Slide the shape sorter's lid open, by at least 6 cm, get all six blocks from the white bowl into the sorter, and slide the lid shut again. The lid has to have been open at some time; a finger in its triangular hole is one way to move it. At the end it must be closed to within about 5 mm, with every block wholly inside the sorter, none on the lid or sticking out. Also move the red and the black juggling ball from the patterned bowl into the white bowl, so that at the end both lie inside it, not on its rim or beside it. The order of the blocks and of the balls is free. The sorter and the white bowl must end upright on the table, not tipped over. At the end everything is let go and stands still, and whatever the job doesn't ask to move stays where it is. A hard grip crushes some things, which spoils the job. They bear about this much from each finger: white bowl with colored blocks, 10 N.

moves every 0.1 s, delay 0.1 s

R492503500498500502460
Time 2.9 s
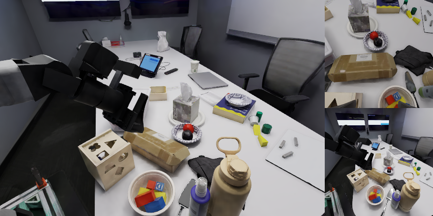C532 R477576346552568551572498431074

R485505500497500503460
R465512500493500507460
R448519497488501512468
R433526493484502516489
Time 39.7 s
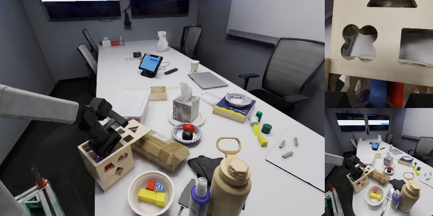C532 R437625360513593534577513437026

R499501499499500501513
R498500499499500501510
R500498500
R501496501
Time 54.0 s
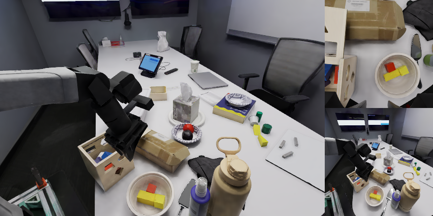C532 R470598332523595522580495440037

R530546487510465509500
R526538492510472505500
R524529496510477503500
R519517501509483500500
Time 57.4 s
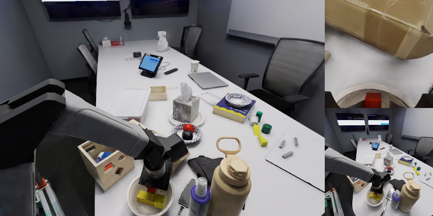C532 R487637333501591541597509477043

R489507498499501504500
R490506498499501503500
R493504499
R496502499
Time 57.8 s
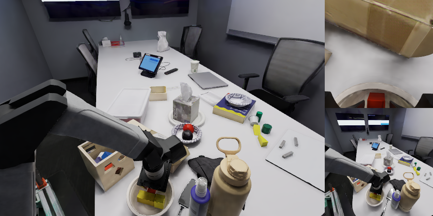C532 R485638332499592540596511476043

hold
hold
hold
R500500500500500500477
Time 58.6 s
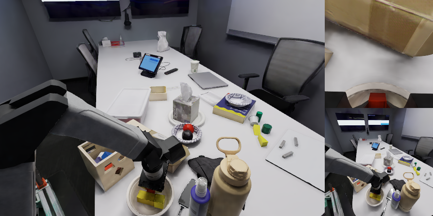C532 R484638333499592540596512476026

R501500499499500500494
R501489500499500500504
R501478500
R501455500
R503435501
R496418504500507496500
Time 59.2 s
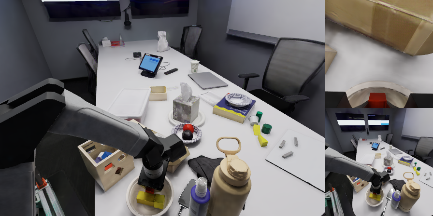C532 R484634332496592539596514475026

R488411507500515495500
R469418510497524495500
R458428511496531496500
R445448515495534497500
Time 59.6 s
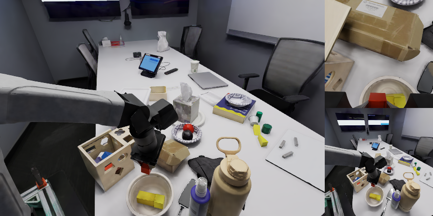C532 R478607339509591540592507462026

R440463518495535497500
R437480520496534497500
R436494518496533498500
R443500514496531498500
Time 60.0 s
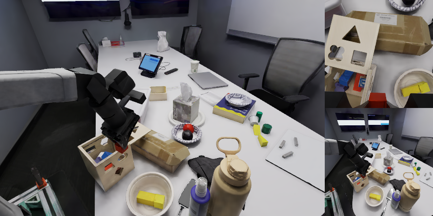C532 R456598349519592533582504443026

R452500513497530496500
R467497509499526495500
R478496506499522495500
R491496502500517496500
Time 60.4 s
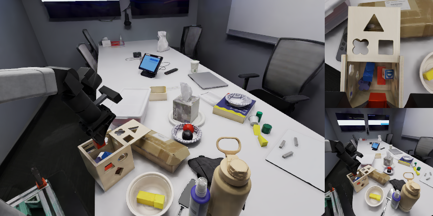C532 R439599354526593526570500429026

R500495500500513496500
R504494500501509497500
R505493500501505497500
R504493501501503497500
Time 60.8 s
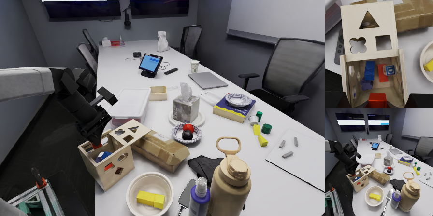C532 R438600354530593522563499422026

R504493501501502497500
R504493501501502498500
R503494501
R503496500
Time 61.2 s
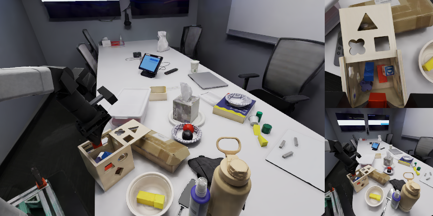C532 R439598355532592522561498421026

R502498499
hold
hold
hold
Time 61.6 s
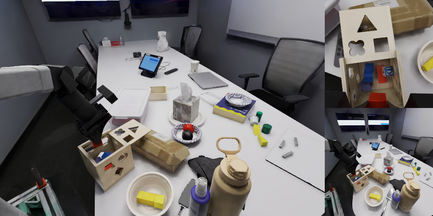C532 R439598354532592522561498421026

hold
R500509500497498499500
R501519499494497499500
R503539498488495499500
R504557496483492499500
R504564495483492499500
R503561495487492499500
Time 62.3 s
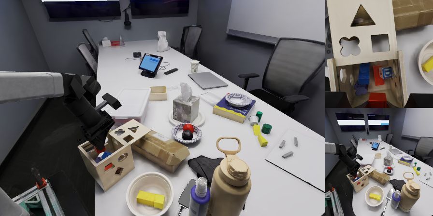C532 R440609353532594512563488423026

R502544500494494499500
R502531504499496499500
R501518505502497499500
R501512503502497499500
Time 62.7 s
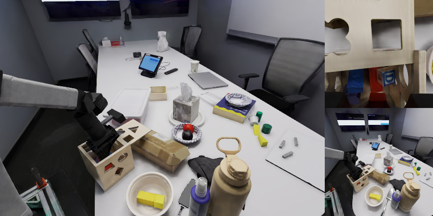C532 R440621352531595504566482427026

R500509500500497499500
R499508499
R499507498
R499507497
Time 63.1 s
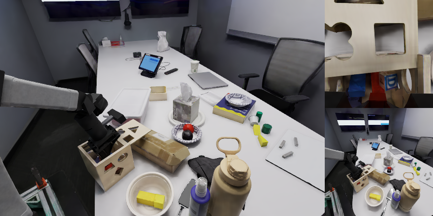C532 R441622353532594507566483427026

R499507497
R499505497
R499503499
hold
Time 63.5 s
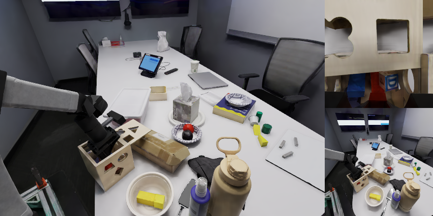C532 R441624352532595506567482428026

hold
hold
hold
R500500499500500500514
R500500499500500500513
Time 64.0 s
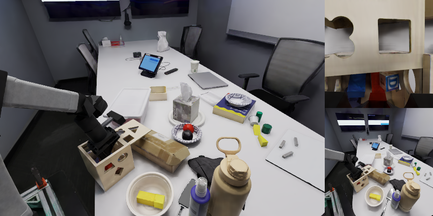C532 R441624353532594506567482429027

R500500500500500500511
hold
hold
hold
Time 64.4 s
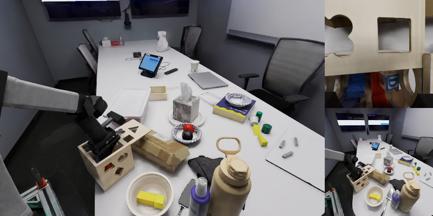C532 R441624352532595506568482429038

hold
R500488500
R500477500
R500453501
R501432503
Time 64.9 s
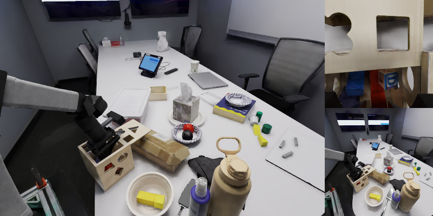C532 R440622352532595504568481429038

R511425494502508500500
R519429480501516501500
R535458459498533503500
R546481446496546505500
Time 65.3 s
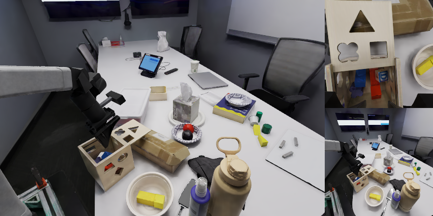C532 R445602354533594507562484423038

R548499444496554506500
R546505450498557505500
R543517459500549503500
R544527465500541502500
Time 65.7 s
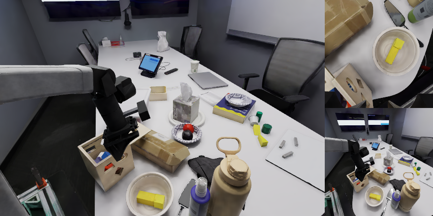C532 R462602337526595486514482403038

R537535473501529501500
R531540479501520501500
R522533489502513500500
R518523497503509498500
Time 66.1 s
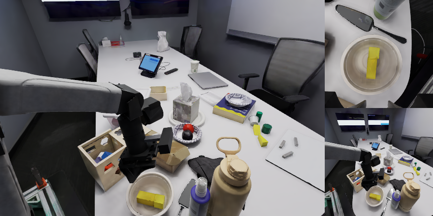C532 R473613326517596476484479404038

R512511502504505497500
R508504503504504497500
R504502502503503499500
R502501501502503500500
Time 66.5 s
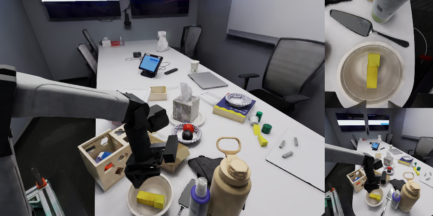C532 R477617326518596477480481404038

R501500501502503500500
R500500501501503500500
hold
hold
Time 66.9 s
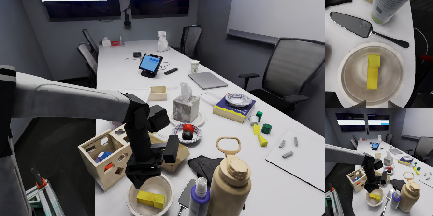C532 R477617326518596477479481404038

hold
hold
hold
hold
